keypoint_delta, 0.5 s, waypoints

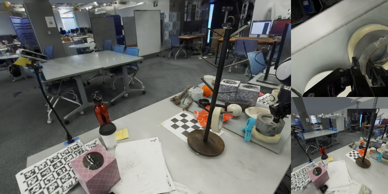R 613 447 559, 0 100 1, -99 0 -14, 15. Camera 542, -3 46 89, 100 6 0

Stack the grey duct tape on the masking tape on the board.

R499500502485501495515501499
